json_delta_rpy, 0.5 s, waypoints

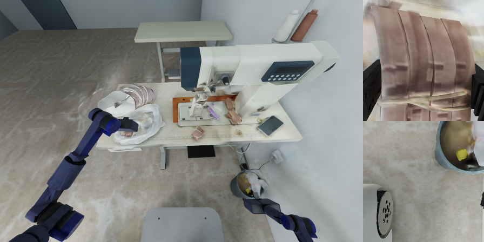R 334 -435 -273, 32 -1 -95, 0 -100 1, 82. L 672 306 31, 35 -2 -94, -6 -100 0, 48. Camera 297 1 653, 57 0 -82, 0 -100 0

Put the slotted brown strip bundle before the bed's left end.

{"right": {"position": {"x": -0.1, "y": 0.0, "z": 0.0}, "rotation": {"roll": -0.1, "pitch": 0.0, "yaw": -0.1}}, "left": {"position": {"x": 2.0, "y": -0.5, "z": 23.9}, "grip": 0.52}}
